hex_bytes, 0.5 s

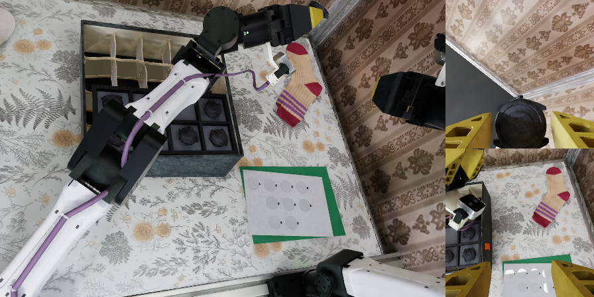R 417 326 338, -8 69 72, 100 2 9, 44. L 323 370 509, 85 -48 19, 20 65 73, 40. Camera 723, 33 82 46, 93 -38 0

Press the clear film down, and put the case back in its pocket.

63592691960C7FD9FE85978F9BE76A5487EE485B9A
